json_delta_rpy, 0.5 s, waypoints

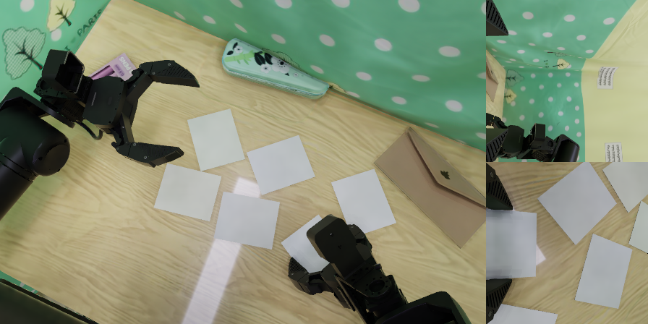R 267 -180 3, 21 35 -91, 85 -52 0, 88. L 361 70 193, 20 -96 17, -98 -20 0, 108. Camera 184 -72 765, 23 9 -97, 38 -93 0

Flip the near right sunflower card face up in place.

{"right": {"position": {"x": 3.6, "y": 17.7, "z": 35.0}, "rotation": {"roll": 9.7, "pitch": -3.3, "yaw": 2.0}, "grip": 0.72}, "left": {"position": {"x": -4.5, "y": -28.8, "z": 20.0}, "rotation": {"roll": -3.8, "pitch": -0.9, "yaw": -2.7}}}
